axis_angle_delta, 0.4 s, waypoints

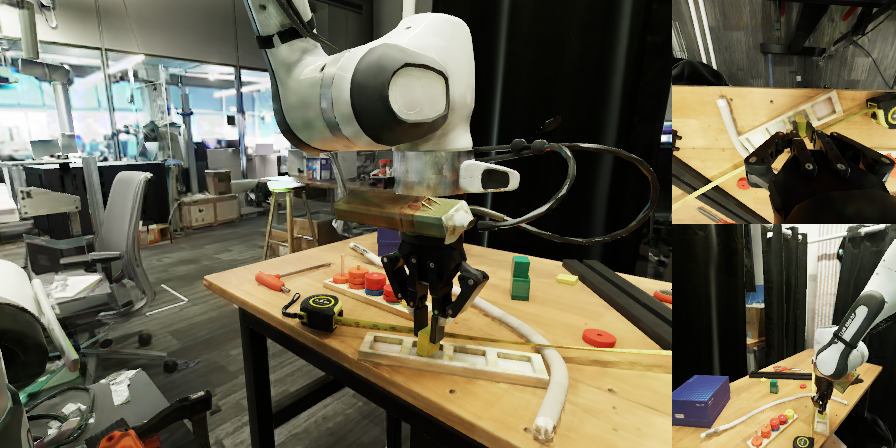R 443 -24 42, 1 0 -100, -9 100 0, 16. Camera 78 -301 271, 61 76 -21, 78 -63 -2

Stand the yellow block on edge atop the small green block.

position: 0.0 0.0 6.6; rotation: -0.02 0.23 0.97 2.5; gripper: 0.0
